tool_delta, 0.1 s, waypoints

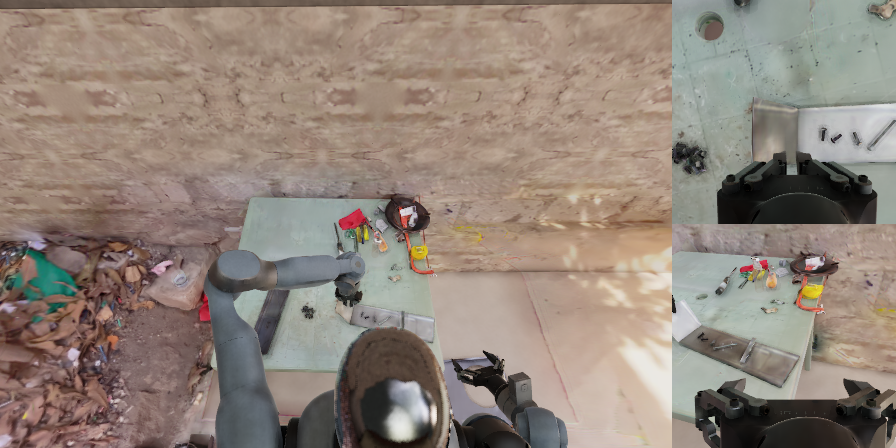R 386 1080 372, -22 59 78, 97 4 24, 103. L 33 1166 581, 2 100 9, 97 1 -25, 11. Camera 1256, -1 77 64, 100 1 0

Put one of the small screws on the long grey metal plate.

L488454481499499493499
